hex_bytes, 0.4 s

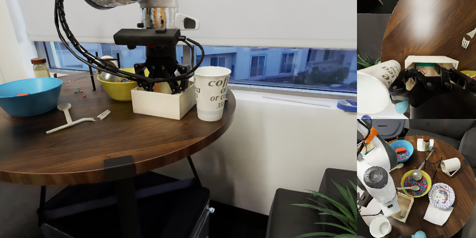R -45 216 567, -1 100 -6, -93 1 37, 60. Camera 245, -1 42 91, 100 2 0

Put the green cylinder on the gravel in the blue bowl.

8068006E280D813802C61
